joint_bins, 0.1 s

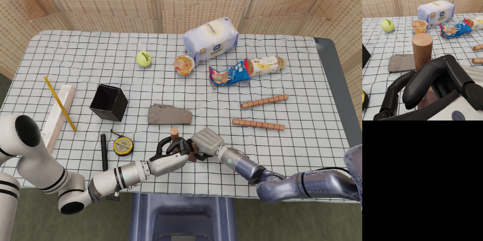R joints 44 -99 3 -83 -70 43 -7, 294 -36 7, -33 51 -80, 83 56 2, 10, tips -5 96 111, -20 107 139, -22 77 84, -37 81 73, -51 82 59. L joints -65 -95 27 -98 84 82 111, 310 30 150, 83 -10 -55, -12 -99 0, 22, tips -4 93 120, 16 115 145, 16 79 82, 31 83 70, 47 86 60. Camera 142 7 739, 36 1 -93, 1 -100 -1

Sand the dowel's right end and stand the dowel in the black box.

128 128 128 128 128 128 128 27 128 128 128 128 128 128 128 128 128 128 128 128 128 128 128 130 134 128 123 126 130 128 0 128 128 128 128 128 128 128 128 128 128 128 128 128 128 128
